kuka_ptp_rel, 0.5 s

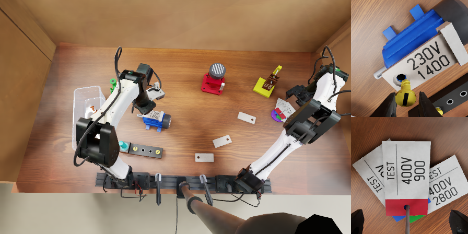R joints -36 136 122 -77 0 20, 367 -521 90, -1 2 -100, -85 -53 0, 79. L joints -14 97 77 -70 1 32, 297 175 139, -1 -2 -100, -72 -70 2, 19. Camera -37 23 930, 36 2 -93, 4 -100 -1

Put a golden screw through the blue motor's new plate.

R: GRIP(79.8)
L: PTP_REL {A1 0.15, A2 -0.19, A3 -0.39, A4 0.42, A5 0.37, A6 0.02}
L: GRIP(13.9)
